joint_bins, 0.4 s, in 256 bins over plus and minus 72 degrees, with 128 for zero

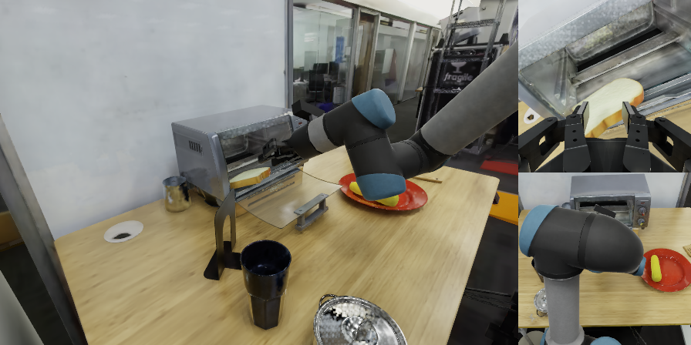R joints -193 -75 131 -201 -70 14, 613 77 166, 83 15 -54, -9 -92 -38, 40. Camera 165 494 401, 70 -59 -41, -65 -76 -2

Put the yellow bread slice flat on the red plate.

123 132 132 117 138 176 120
